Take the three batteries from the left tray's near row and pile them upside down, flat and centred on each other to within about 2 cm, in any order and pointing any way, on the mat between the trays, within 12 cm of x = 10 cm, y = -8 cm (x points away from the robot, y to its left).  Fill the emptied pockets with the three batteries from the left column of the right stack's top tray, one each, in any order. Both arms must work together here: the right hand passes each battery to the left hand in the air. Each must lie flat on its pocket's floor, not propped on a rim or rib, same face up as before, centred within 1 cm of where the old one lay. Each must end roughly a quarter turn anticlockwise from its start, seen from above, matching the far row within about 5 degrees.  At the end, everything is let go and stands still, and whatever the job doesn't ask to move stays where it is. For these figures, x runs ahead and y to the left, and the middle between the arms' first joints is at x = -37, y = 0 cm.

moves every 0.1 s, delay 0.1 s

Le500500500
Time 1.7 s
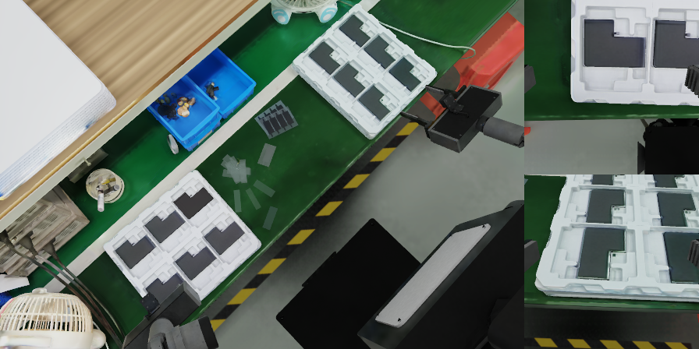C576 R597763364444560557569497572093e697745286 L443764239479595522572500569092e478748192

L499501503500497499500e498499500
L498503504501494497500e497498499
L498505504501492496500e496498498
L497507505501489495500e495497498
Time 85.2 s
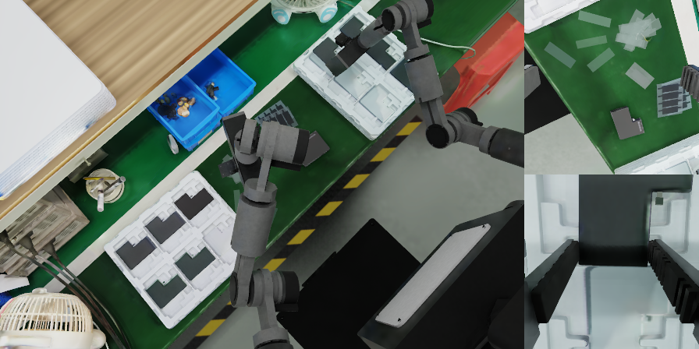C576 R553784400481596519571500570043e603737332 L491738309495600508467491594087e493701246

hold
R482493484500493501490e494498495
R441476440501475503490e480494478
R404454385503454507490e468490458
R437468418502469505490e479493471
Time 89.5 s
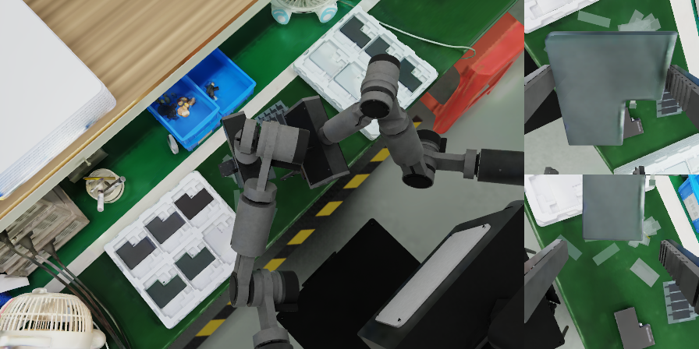C576 R508736312454588493465489593057e582724306 L491738309495600508467490594066e493701246

hold
hold
L497508498501499498490e496508497
L487529492501495495490e487525487
L475553482501489491490e479544475
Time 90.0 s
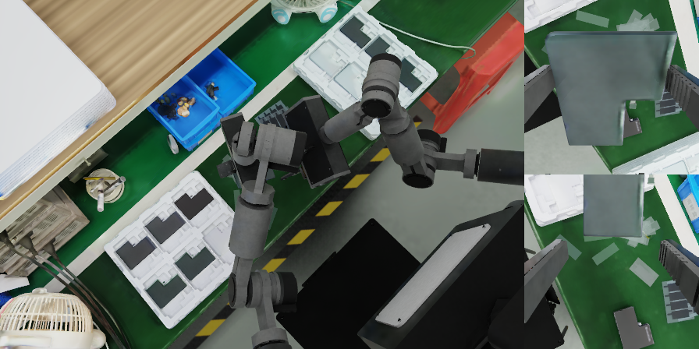C576 R508736312454588493465489593057e582724306 L489740309496599510466490593066e491705244

L468572469501485489490e476560461
L467582456500483490490e478566448
L470583446498482492490e483563439
L476572443498484494490e489552439
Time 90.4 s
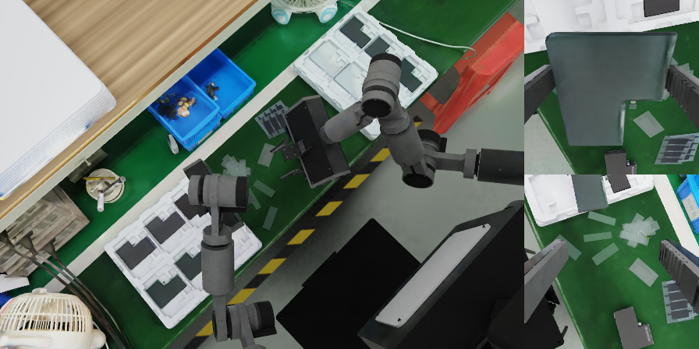C576 R508736312454588493465489593057e582724306 L476771294508599511444495583065e483727227

L483557448498488496490e494540446
L491533466498494498490e498522466
L497513486e499507487
L499502498
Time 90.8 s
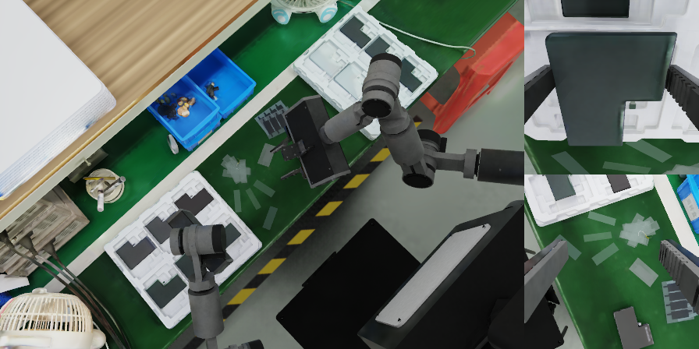C576 R508736312454588493465489593057e582724306 L469791276512599510432501573065e480742208

L500500500
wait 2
L502504501
L503508502
L503509501
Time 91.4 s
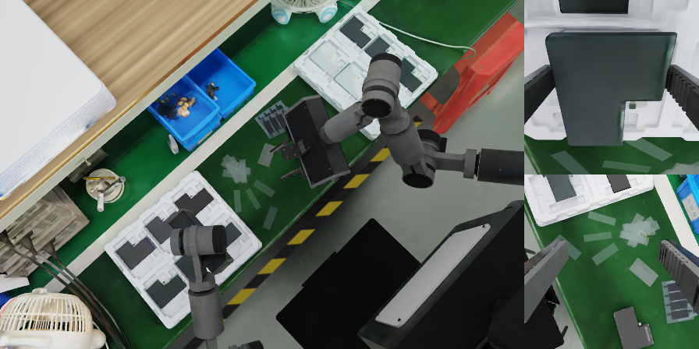C576 R508736312454588493465489593057e582724306 L469791277512599511432500574065e480743208

L502509501
L501509501
L500509500
L500509500
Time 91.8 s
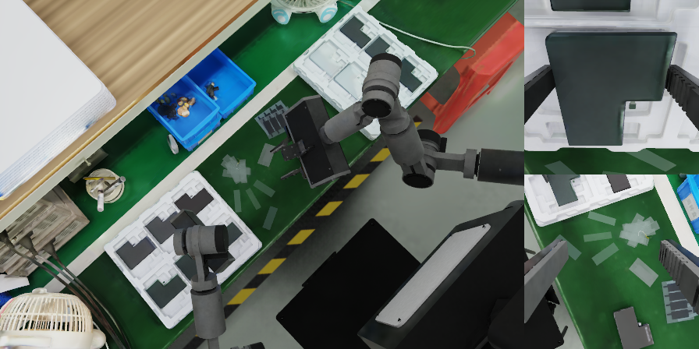C576 R508736312454588493465489593057e582724306 L470795277512599511432500574065e481744207

L500508500
L500506499
L500504499
L500502500500500500514
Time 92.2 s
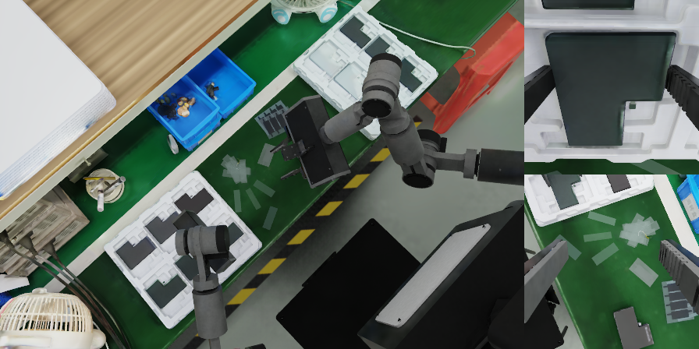C576 R508736312454588493465489593057e582724306 L470798277512599511432500574065e481744206

L500500500500500500506
L500499500
hold
L500494500
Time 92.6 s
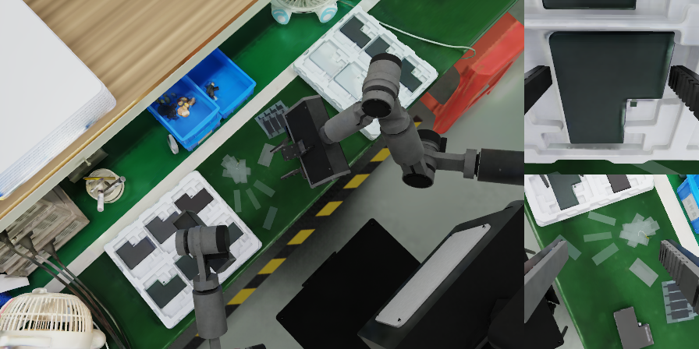C576 R508736312454588493465489593057e582724306 L470798277512599511432500574072e481744206

L500489500
L500489500500500500509
L500489501500500500509
L500488500
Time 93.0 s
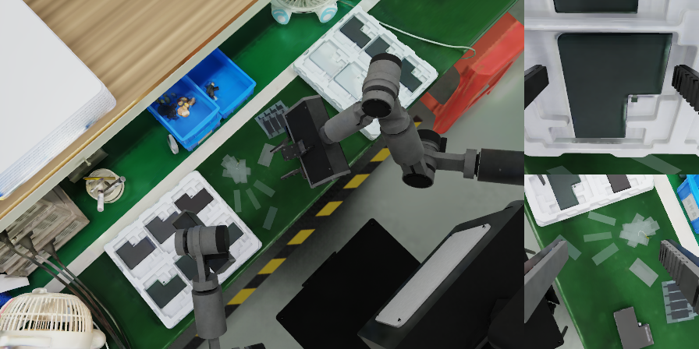C576 R508736312454588493465489593057e582724306 L470795276512599510432501574078e481744207

L500488500
L500488500
L500488500
L501488501
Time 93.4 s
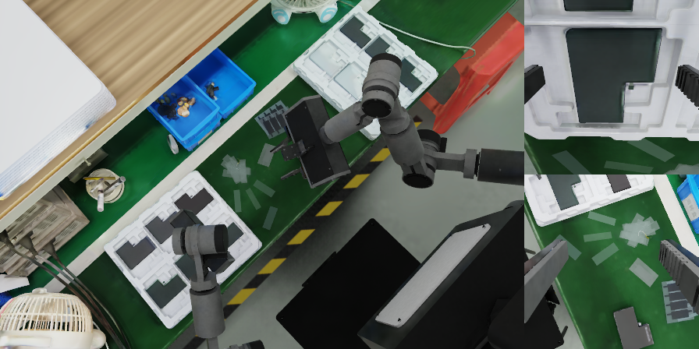C576 R508736312454588493465489593057e582724306 L470790276512599510432501574081e480742208

L501489501
L500488500
L500488500
L500489500
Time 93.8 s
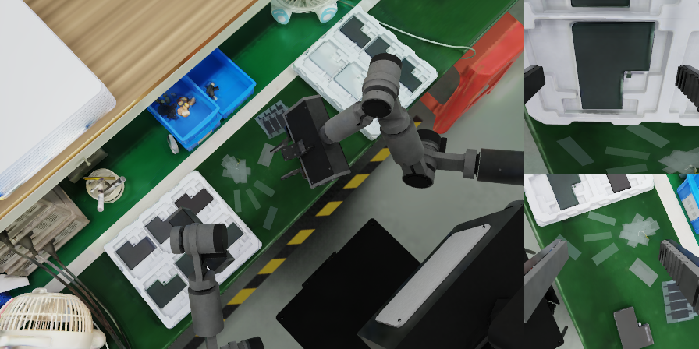C576 R508736312454588493465489593057e582724306 L470786276512599510432501574081e479741210

L500488500
L500493500
L500498501
hold
